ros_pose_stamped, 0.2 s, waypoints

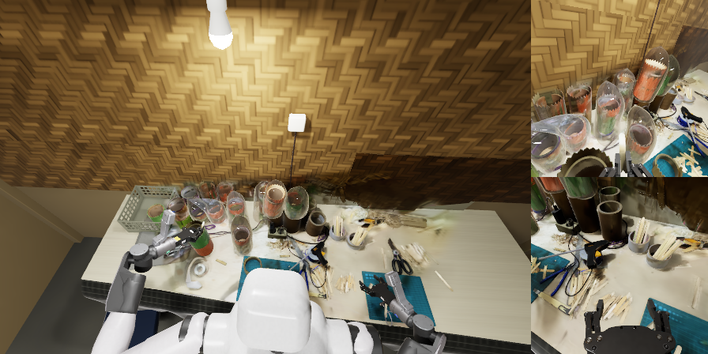R 253 -419 173, 74 33 -59, 38 -92 -4, 70. L 396 345 308, 68 -56 -46, -56 -81 16, 8. Camera -62 32 1240, 64 3 -77, 5 -100 0
right_pose: {position: {x: 0.2532, y: -0.4189, z: 0.1729}, orientation: {x: -0.876, y: -0.164, z: -0.442, w: 0.104}}
right_gripper: {position: 0.0704}
left_pose: {position: {x: 0.3961, y: 0.3452, z: 0.3083}, orientation: {x: 0.828, y: -0.215, z: 0.470, w: 0.218}}
left_gripper: {position: 0.0079}

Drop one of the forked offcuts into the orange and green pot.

left_pose: {position: {x: 0.4066, y: 0.3671, z: 0.3018}, orientation: {x: 0.824, y: -0.206, z: 0.484, w: 0.210}}
left_gripper: {position: 0.0000}
